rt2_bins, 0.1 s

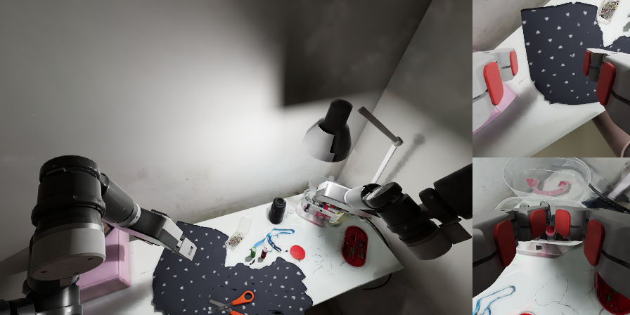R 520 -343 68, 51 -17 -85, -43 -90 -8, 13. L 338 170 133, 20 -7 -98, -37 -93 -1, 105. Base. Camera 77 -1 757, 69 -2 -72, -1 -100 1

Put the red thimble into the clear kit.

0 128 128 127 128 128 128 224 128 128 128 128 128 128 1 128 128 128
